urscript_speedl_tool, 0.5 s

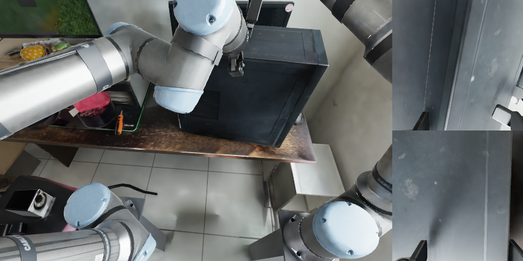R 139 326 586, -16 95 -27, 19 30 94, 88. L 108 314 492, 34 65 68, -3 -71 70, 88. Camera 748, -3 82 58, 100 4 0

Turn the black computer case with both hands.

speedl(in_tool([-0.049, -0.017, 0.000, -0.03, 0.11, 0.31]), a=5) # right
rq_move(0) # right
speedl(in_tool([-0.018, -0.012, -0.004, 0.09, -0.24, 0.23]), a=5) # left
rq_move(0) # left
